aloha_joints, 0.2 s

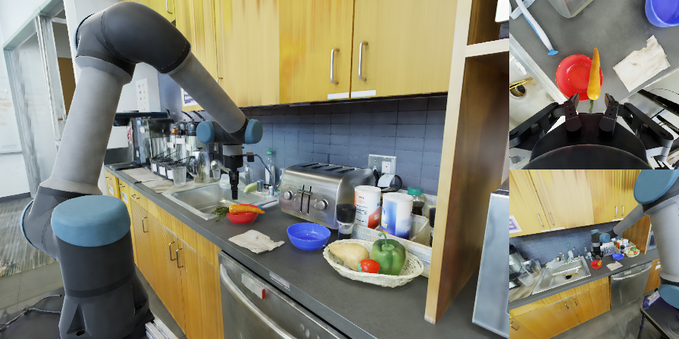R joints -163 -68 104 -126 -90 53, 511 299 125, 0 -1 -100, -58 -82 0, 55. Camera -55 -538 416, 61 77 -19, 78 -63 -2
[-2.839, -1.192, 1.812, -2.191, -1.574, 0.918, 0.64]

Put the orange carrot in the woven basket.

[-2.829, -1.184, 1.812, -2.196, -1.574, 0.934, 0.64]
